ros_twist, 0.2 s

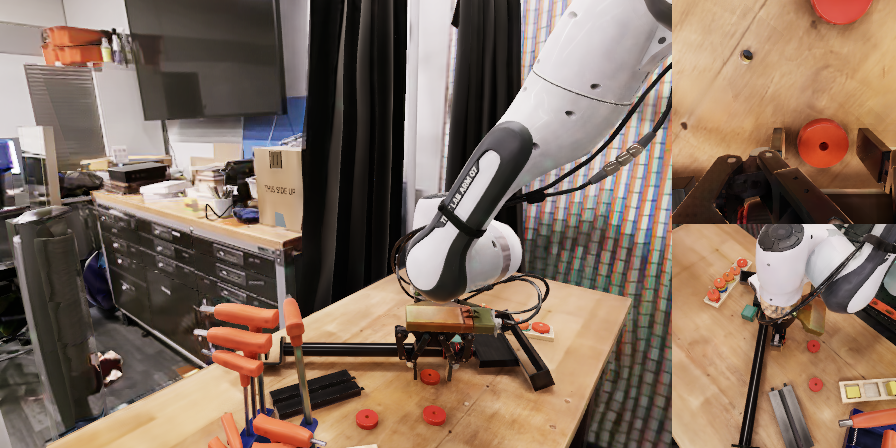R 482 -115 14, 0 0 -100, 78 63 0, 52. Camera 153 463 475, 68 -69 -25, -72 -70 -2

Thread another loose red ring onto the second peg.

twist: {linear: {x: 0.000, y: -0.001, z: 0.002}, angular: {x: 0.00, y: 0.00, z: 0.00}}
gripper: {position: 0.051}
